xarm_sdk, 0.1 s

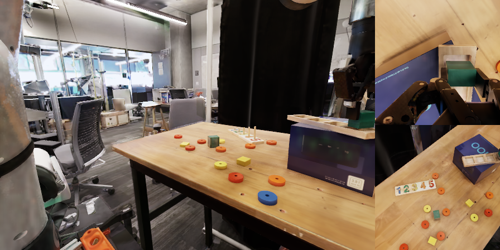R 564 -253 165, 3 0 -100, -85 53 -2, 35. Camera 62 -304 232, 63 75 -21, 76 -65 -3
arm.set_servo_cartesian([563.8, -253.0, 164.5, -178.8, 1.0, -122.3])
arm.set_gripper_position(359)

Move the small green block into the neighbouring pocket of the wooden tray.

arm.set_servo_cartesian([568.5, -244.7, 180.5, -178.4, 1.1, -122.2])
arm.set_gripper_position(0)
